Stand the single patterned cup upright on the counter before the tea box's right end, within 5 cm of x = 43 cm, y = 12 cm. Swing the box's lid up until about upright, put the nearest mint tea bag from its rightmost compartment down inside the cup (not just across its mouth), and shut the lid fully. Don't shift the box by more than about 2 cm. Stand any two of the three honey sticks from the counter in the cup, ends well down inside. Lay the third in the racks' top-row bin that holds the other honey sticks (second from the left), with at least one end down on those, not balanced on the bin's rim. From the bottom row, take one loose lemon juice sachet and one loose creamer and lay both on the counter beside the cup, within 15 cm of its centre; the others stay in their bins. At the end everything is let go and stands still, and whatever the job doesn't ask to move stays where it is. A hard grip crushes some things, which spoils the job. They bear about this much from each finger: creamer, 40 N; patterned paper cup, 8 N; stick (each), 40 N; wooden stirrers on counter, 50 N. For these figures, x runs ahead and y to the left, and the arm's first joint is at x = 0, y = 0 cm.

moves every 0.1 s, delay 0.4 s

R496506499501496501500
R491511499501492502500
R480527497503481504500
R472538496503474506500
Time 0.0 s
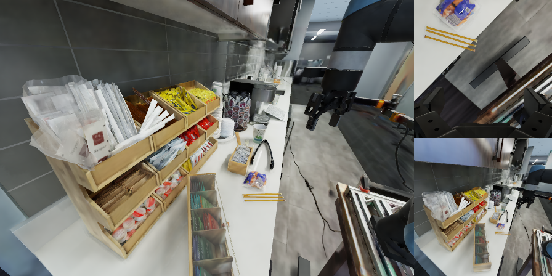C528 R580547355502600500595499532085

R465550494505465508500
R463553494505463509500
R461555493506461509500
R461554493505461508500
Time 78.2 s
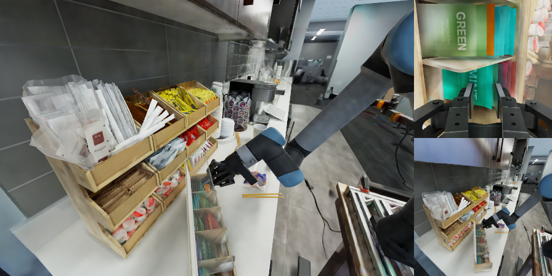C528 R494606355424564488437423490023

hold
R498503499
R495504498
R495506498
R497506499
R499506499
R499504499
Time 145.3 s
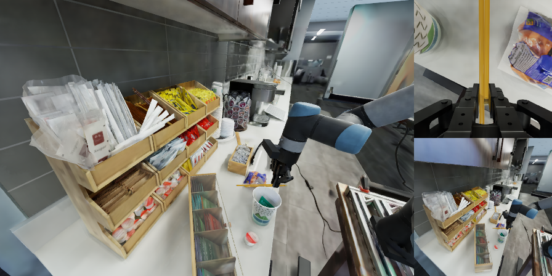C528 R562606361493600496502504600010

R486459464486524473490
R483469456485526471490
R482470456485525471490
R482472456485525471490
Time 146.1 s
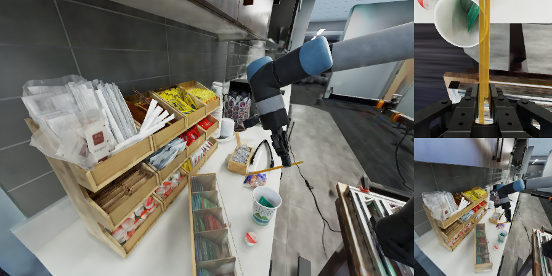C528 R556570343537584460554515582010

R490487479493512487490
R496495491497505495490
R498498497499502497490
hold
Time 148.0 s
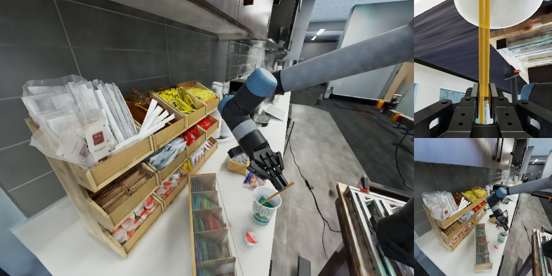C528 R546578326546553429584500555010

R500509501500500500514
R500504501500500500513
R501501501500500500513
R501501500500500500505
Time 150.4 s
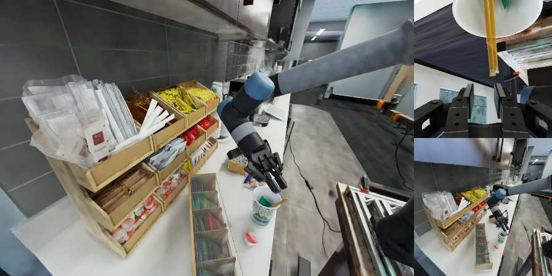C528 R545578327546553429584500555023

R491492518527493528500
R492493517527493528500
R492493517527493528500
R491493517527492528500
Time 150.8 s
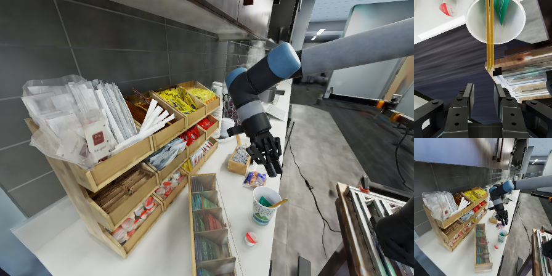C528 R543570334533578447579507560023

R491493517527492528500
R489493517526492528500
R489494518526492528500
R486496520526492528500
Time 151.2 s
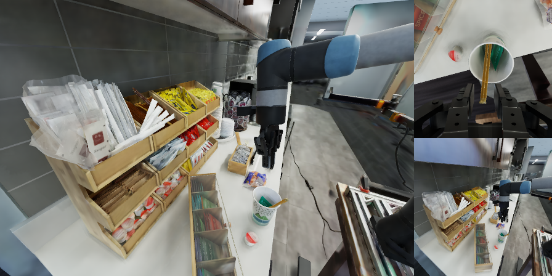C528 R540568341504598479570512570023

R484499523526491528500
R477505528524491527500
R472511532523490525500
R465524534515491517491
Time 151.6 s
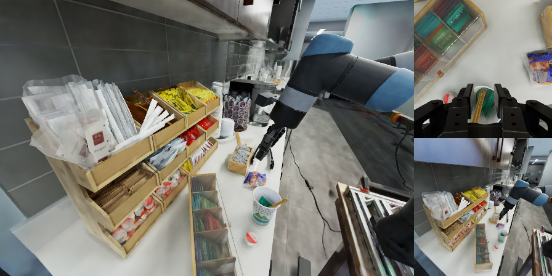C528 R536566348469595511559510580023

R462534534508492509491
R457543534502492502487
R454547535500492500495
R452548536499492499485
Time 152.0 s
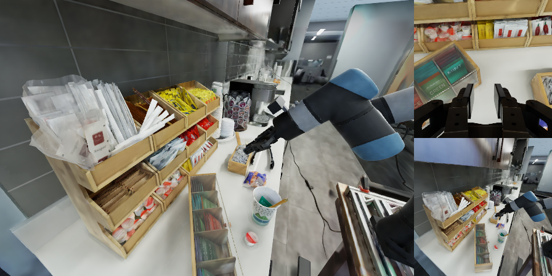C528 R527568358438572531547502588023

R452549537499493499490
R457544533500493499490
R461540530500494499500
R473527520500495499500
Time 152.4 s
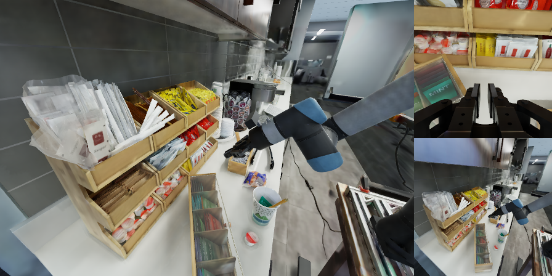C528 R512583371432568528538500593010

R481518514500497499500
R492508506
R495504503
hold
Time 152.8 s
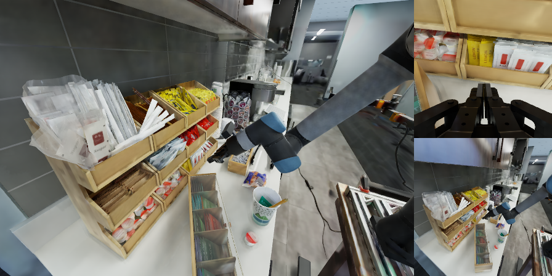C528 R497598382431569522530500595001

hold
hold
hold
hold
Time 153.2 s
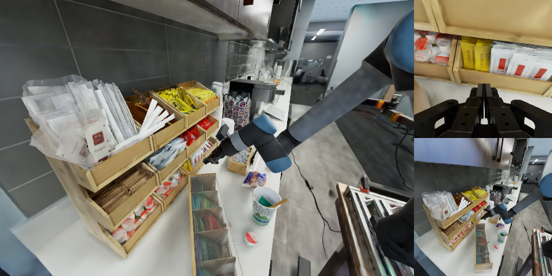C528 R493601385431570521528499596001

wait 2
R493504501
R487507503
R477512507
R471515508
R472514508
R477510506
R486505504
R489503503
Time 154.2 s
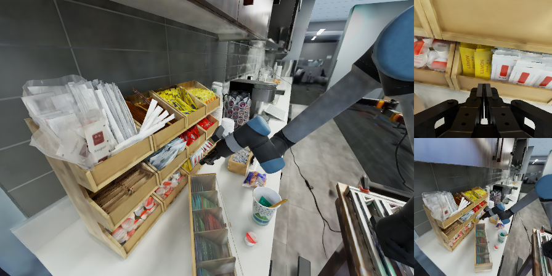C528 R488604387431570521528499596001

R494501502
R494500502
R497500501
hold
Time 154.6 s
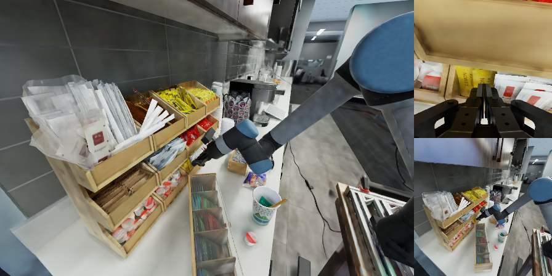C528 R480608389431570521528499596001

R500501499500500500519
R500501499500500500519
R500500500500500500519
R501500500500500500507
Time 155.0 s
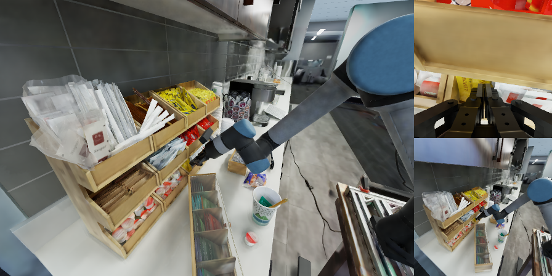C528 R478608389431570521528499596001

hold
hold
hold
hold
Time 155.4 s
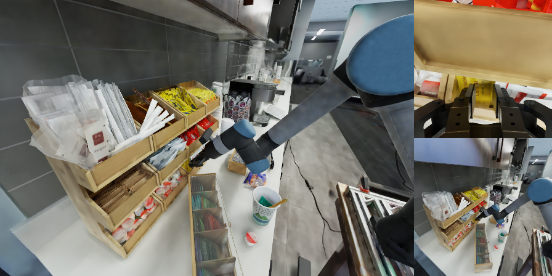C528 R478608389431570520528500596020

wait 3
R501499499
R502499498
R503499497
R503499497
R501499497500500500514
R500498499500500500514
R499498499500500501514
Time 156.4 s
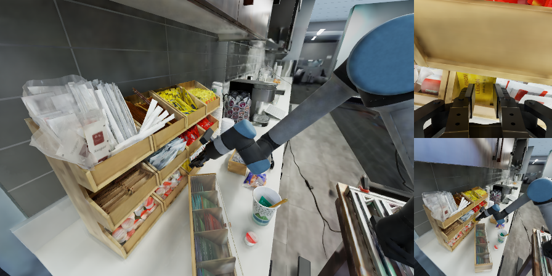C528 R479608389431570520528500596021

R500498499
hold
hold
hold
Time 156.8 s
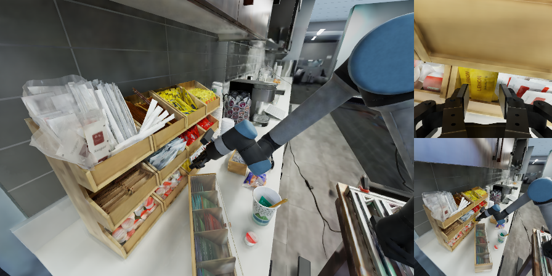C528 R479608388431570520528500596034

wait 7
R498500501
R496501501
R494502501
R493504500
R493504500
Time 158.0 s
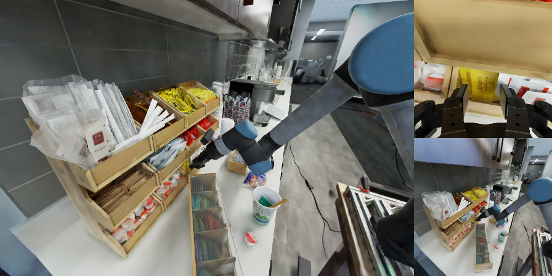C528 R479608388431569520528500596035

R494504500
R496504500
R497504499
R499504499500499499465
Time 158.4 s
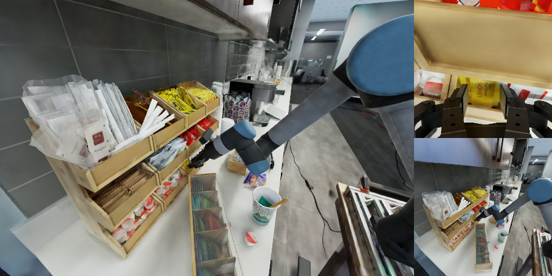C528 R477608388430569521528500596035

R499504499499499499465
R499504499499500499466
R499503500499500499473
R500502500500500499473
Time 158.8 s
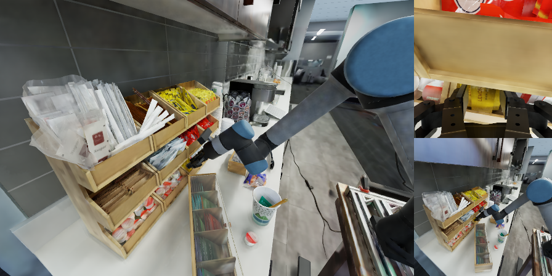C528 R476608389430569521528500596035

R500502500500500500474
R501502500
R501502499
R501502499
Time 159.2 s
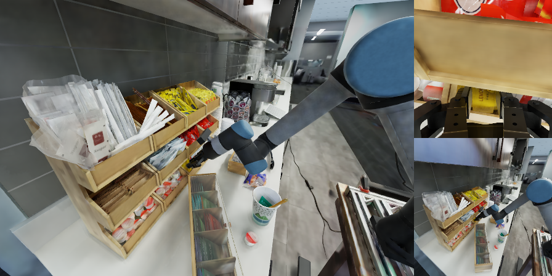C528 R476608389431569520528500596026

hold
hold
hold
hold
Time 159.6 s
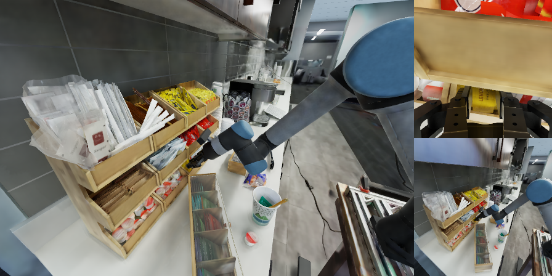C528 R476608389431569520528500596026

hold
R501498500501500503490
R502495499502500507490
R504490499504500514490
R505487499505501517490
R507486498506501520490
R508487497506501519490
R510488496506501518490
R510487496505501516490
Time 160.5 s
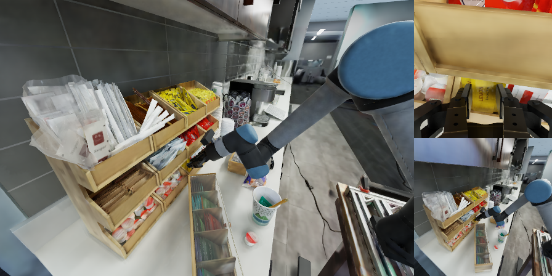C528 R477606388424561522528500596026

R511486496503501511490
R511486496502500507490
R513484495
R514481495500500500490
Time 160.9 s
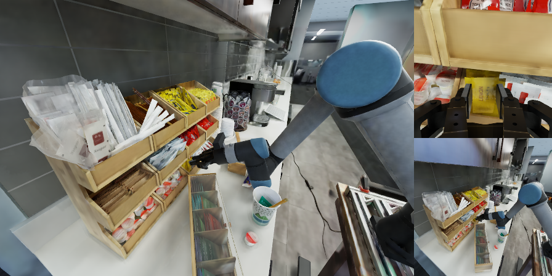C528 R480602386412539527529500596026

R518477494497500491490
R520475494496500485490
R527476493491505480490
R531479492488510480490
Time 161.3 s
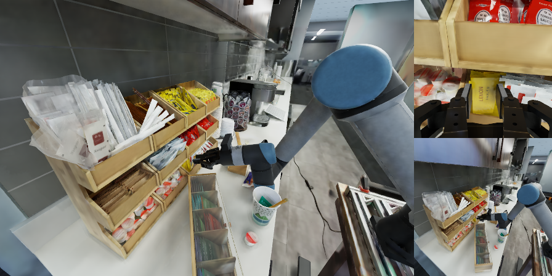C528 R484598384409532528529500596026

R535487491482519483490
R534493490480525487490
R533499490478531489490
R531499490479531490490
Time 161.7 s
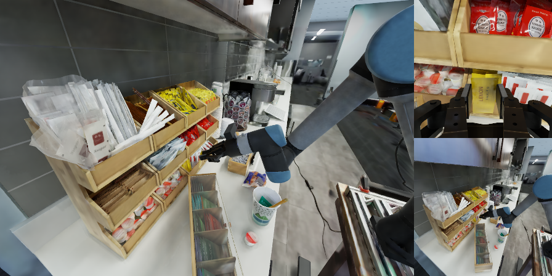C528 R492591382419552527532502595026

R530500490479532490490
R529499490479531490490
R529498490478531490490
R528498490479531491490
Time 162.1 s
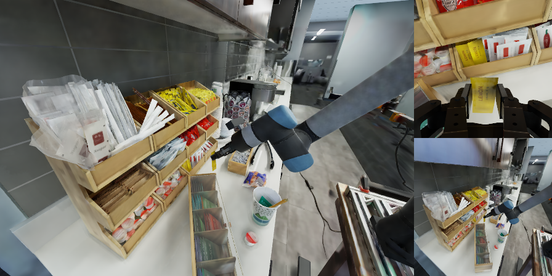C528 R505590378440573533562516577026

R528498490479532491490
R528499491479532490490
R529500490478531490490
R529502490477530491490
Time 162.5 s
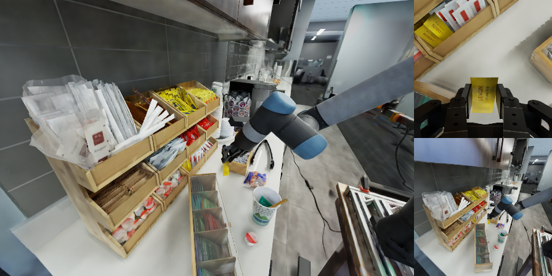C528 R516592374464589529588522541026

R529510488475528492490
R528516488473527494490
R522529488472518498490
R515537490473512503490
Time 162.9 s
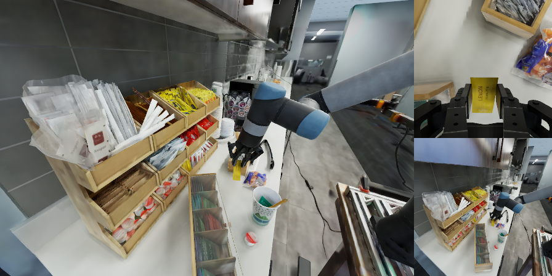C528 R527593370486598512599514498026

R508543491477504507490
R505542493480502507490
R502531496487500505490
R501521499493500503490
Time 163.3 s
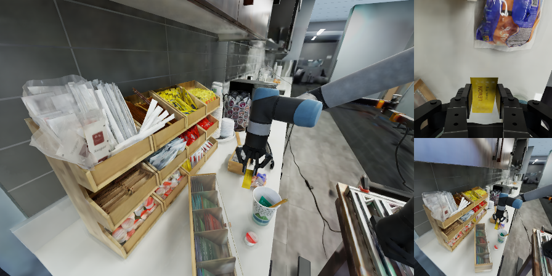C528 R537601365492598481594501467026

R500512501
R500511502
R499506502500500500514
R500503501500500500512
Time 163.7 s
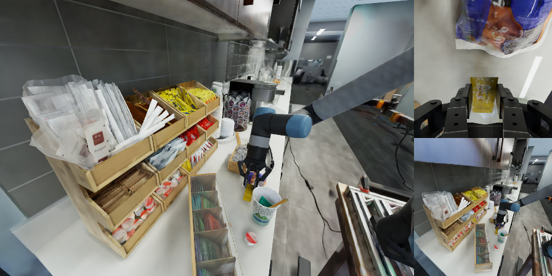C528 R539615362485590460593499464026

R499500502501500500512
R499500502501500501507
R499499502
hold
